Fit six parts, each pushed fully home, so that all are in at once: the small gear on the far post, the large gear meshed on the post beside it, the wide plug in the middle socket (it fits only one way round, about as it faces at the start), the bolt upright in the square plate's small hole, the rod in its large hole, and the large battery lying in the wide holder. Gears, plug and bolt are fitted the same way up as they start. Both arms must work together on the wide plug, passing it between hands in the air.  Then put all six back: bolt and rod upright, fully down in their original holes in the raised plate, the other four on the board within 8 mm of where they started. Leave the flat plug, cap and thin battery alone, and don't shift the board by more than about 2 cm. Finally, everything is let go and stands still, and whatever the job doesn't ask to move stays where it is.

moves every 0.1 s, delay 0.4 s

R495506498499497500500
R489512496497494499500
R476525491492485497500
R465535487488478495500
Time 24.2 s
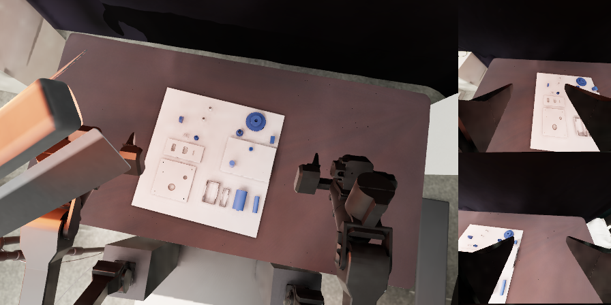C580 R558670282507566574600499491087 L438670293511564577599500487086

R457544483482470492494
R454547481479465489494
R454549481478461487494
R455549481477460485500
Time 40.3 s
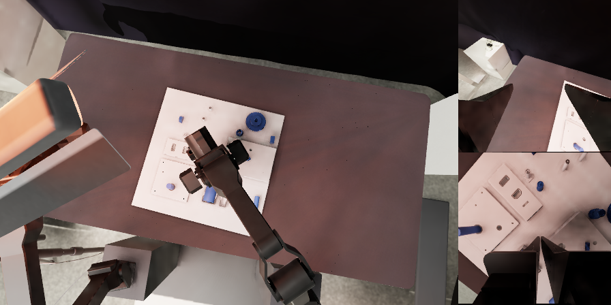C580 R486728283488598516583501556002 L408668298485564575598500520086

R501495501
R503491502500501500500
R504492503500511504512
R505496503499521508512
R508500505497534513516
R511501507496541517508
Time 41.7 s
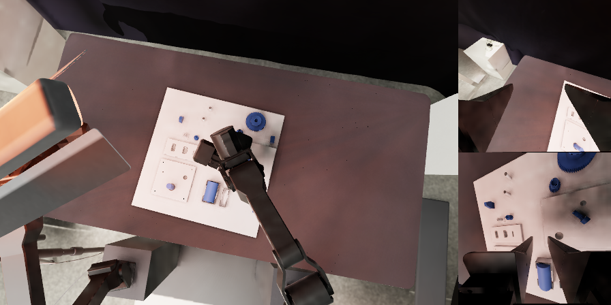C580 R495725289472592528585537463024 L408668298485564575598500520086

R516499502492538524500
R516499501492537523500
R515499501490538526500
R514499501489539528500
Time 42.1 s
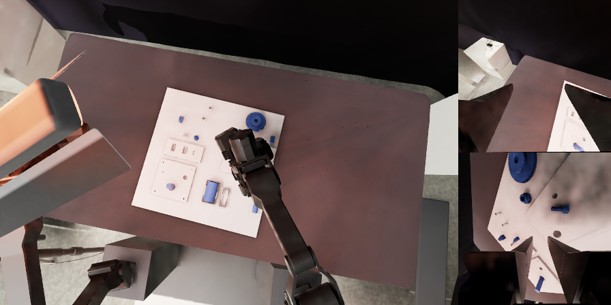C580 R502725292465586537536549421024 L408668298485564575598500520086

R516499499489538528500
R516498498490535527500
R513500498491530525500
R510501498492526523500
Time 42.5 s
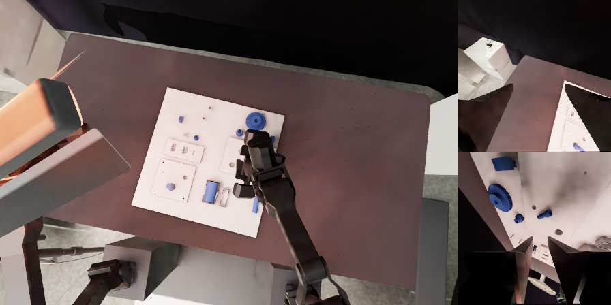C580 R509725292461579548473540412024 L408668298485564575598500520086

R506506499495515514500
R504510499498507506500
R502509499
R501506499
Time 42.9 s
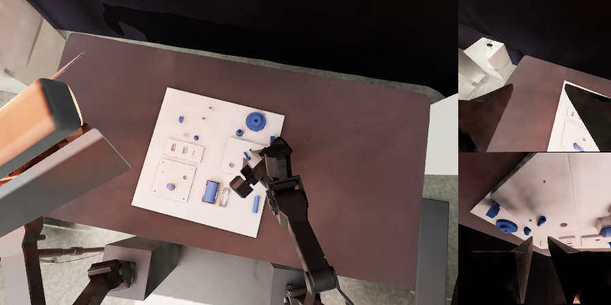C580 R516726291460571558422507437024 L408668298485564575598500520086

R500503500
R500502500
hold
hold
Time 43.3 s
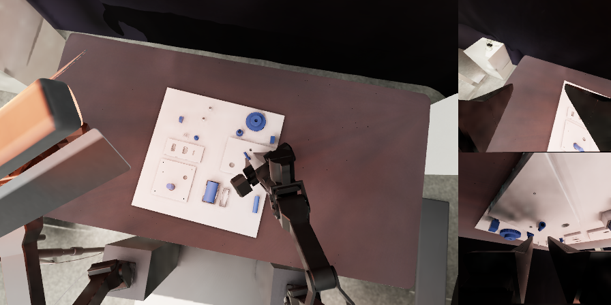C580 R517728291460570559418502442024 L408668298485564575598500520086

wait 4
R498506499499503499500
R497511499499506499500
R497514499499505500500
R499514500
R500509500
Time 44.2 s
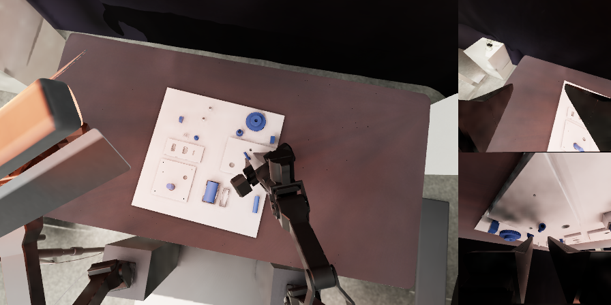C580 R517729291460570559418502442024 L408668298485564575598500520086

R500505500
R500502500500500500482
R500501500500500500482
R500501499500500500494
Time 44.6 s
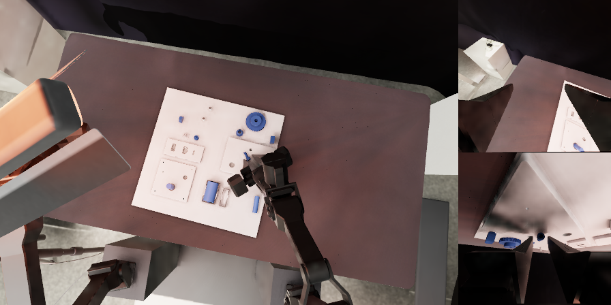C580 R516734290463571561415502447024 L408668298485564575598500520086

hold
hold
hold
hold
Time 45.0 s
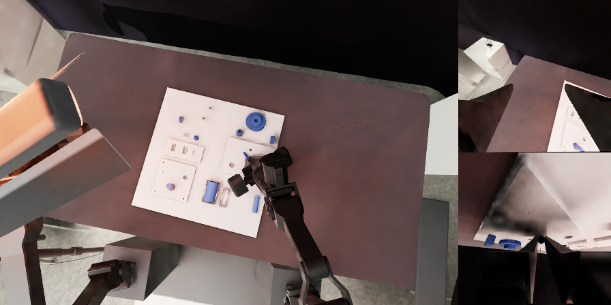C580 R516735291464571561415502447010 L408668298485564575598500520086

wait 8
R499493501
R500488500
R498483500501498498500
R496481501502496497500
R490487500508487490500
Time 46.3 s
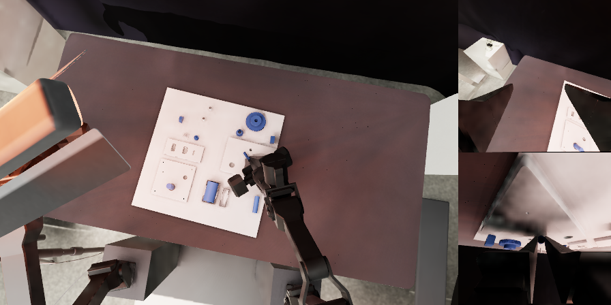C580 R516735290464571561415501447009 L408668298485564575598500520086

R486494500513478483500
R481498499517472479500
R478499499518471478500
R478500498519470476500
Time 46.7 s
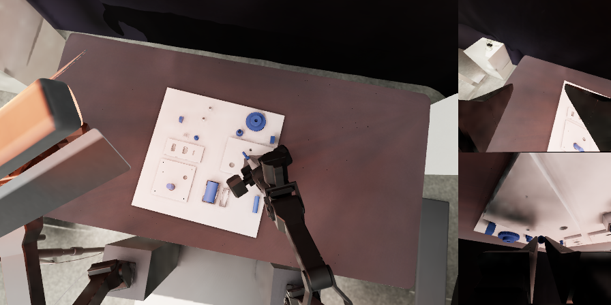C580 R515729290463571560418505443009 L408668298485564575598500520086

R479499498520469475500
R479499497519470476500
R478499496518472478500
R477499496520471477500
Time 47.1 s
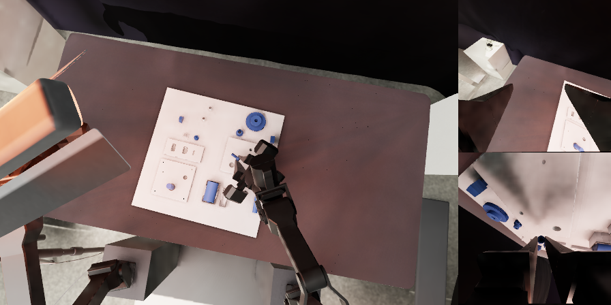C580 R507728290458568560451540422009 L408668298485564575598500520086

R478499496522470475500
R479499495521471476500
R478498494519474479500
R478499493521473477500
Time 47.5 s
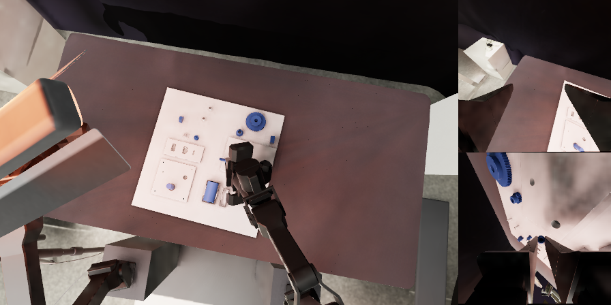C580 R498727289454566559502568426009 L408668298485564575598500520086

R478499493524470474500
R479499492523472476500
R479499491520475479500
R479499491522474478500
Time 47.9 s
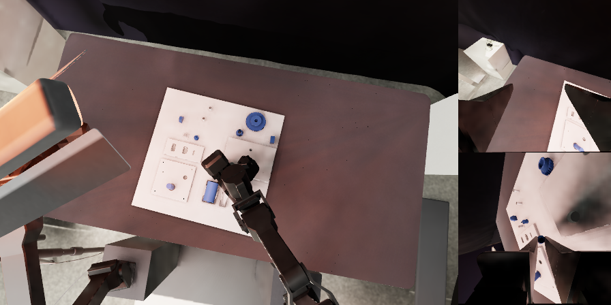C580 R488727286450564558550576458009 L408668298485564575598500520086

R478498491525472476500
R479498490525473477500
R480499489522476479500
R481499490522477479500
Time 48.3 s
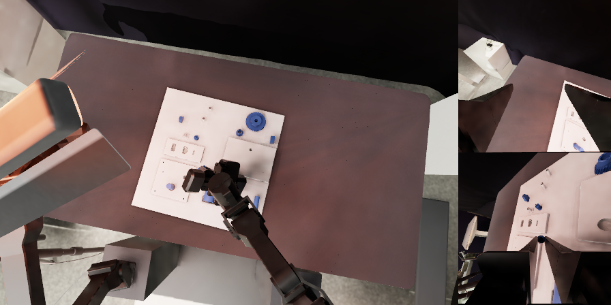C580 R479727282448563557579560506009 L408668298485564575598500520086

R483498491523477479500
R487502494517484486500
R492507496509491493500
R496507498503497498500
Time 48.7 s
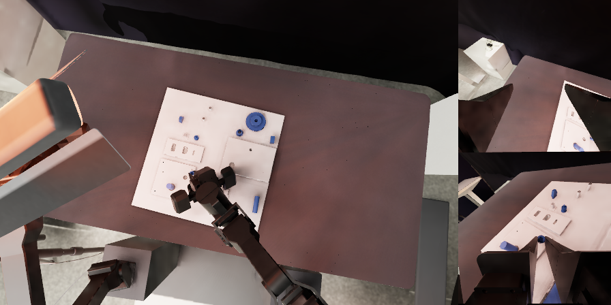C580 R470727276445561557581525552009 L408668298485564575598500520086

R498504499
R499502500
hold
hold
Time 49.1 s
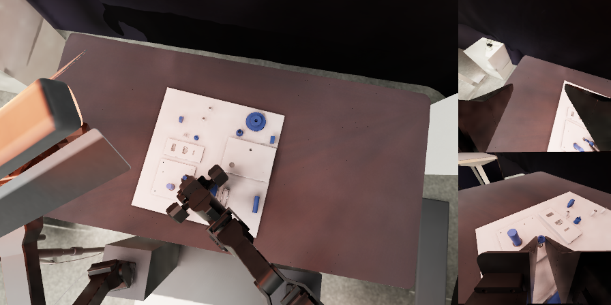C580 R466729273443559557571500571009 L408668298485564575598500520086

hold
R501502501
R501505501500500501500
R501506499
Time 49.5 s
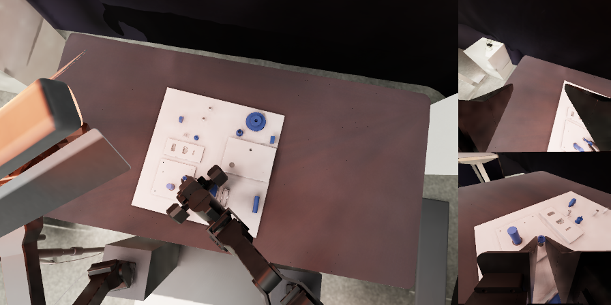C580 R465730273443559557570499571009 L408668298485564575598500520086

R501504499
R500501499498500499500
R501501499496500497500
R499502501491500492500
R497502502487500488500
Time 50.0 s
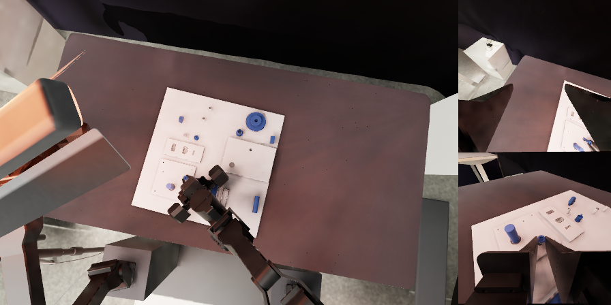C580 R466731274443558558571499571009 L408668298485564575598500520086

R496503504488500488500
R496507503489500490500
R498505501494500494500
hold
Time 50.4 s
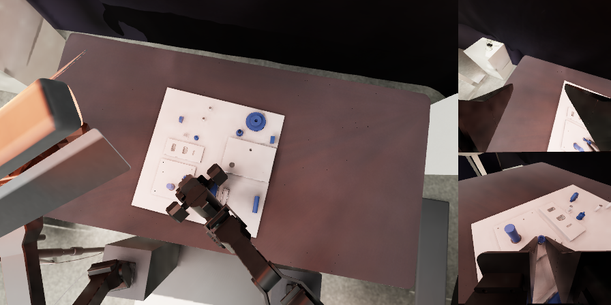C580 R466732274447567552571500571009 L408668298485564575598500520086

hold
hold
hold
R500499500500500500518
